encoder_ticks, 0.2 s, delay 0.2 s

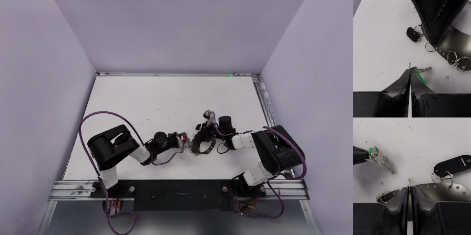R joints 18 93 24 31 -36 5, 275 -108 26, 43 75 -50, 64 -64 -42, 2. L joints -52 107 27 67 6 36, 264 -32 60, 51 -83 -24, -77 -32 -55, 3. Camera -110 11 854, 52 -1 -86, -1 -100 0
2250,3105,2325,2398,1642,2106,2,1452,3265,2353,2809,2114,2452,3

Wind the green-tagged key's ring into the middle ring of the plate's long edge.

2250,3105,2325,2398,1642,2106,0,1435,3257,2369,2746,2088,2507,0
